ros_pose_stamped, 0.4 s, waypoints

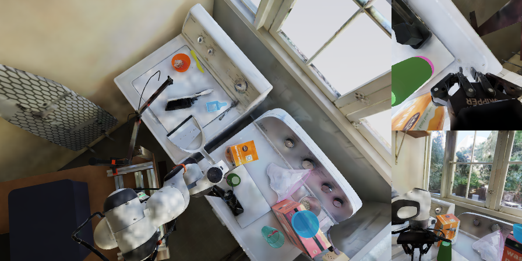R 404 111 25, 0 0 -100, -94 35 0, 28. Camera 320 123 1345, 4 19 -98, 98 -20 1
pose: {position: {x: 0.4045, y: 0.1105, z: 0.0247}, orientation: {x: -0.569, y: 0.822, z: 0.001, w: 0.001}}
gripper: {position: 0.0281}

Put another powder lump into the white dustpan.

pose: {position: {x: 0.4060, y: 0.1137, z: 0.0201}, orientation: {x: -0.569, y: 0.822, z: 0.001, w: 0.000}}
gripper: {position: 0.0277}
